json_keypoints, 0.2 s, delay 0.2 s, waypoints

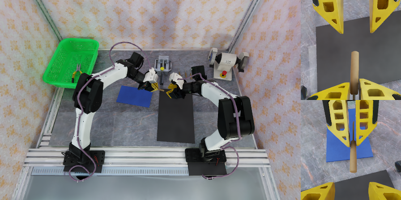R 320 -136 135, 25 80 -55, 95 -32 -3, 31. L 345 -66 123, -23 -80 -55, -95 30 -4, 6. Camera -187 -30 928, 49 0 -87, -2 -100 -1
{"right": {"points": [289.5, -231.4, 200.4, 296.0, -127.7, 135.3, 344.1, -144.0, 133.9]}, "left": {"points": [373.0, 30.0, 189.2, 332.6, -62.2, 122.5, 357.7, -70.2, 123.6]}}

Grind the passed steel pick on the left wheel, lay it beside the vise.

{"right": {"points": [289.4, -231.0, 200.7, 295.4, -127.1, 135.7, 343.9, -143.4, 134.3]}, "left": {"points": [374.3, 30.8, 197.5, 336.7, -63.3, 132.5, 355.7, -69.6, 133.6]}}
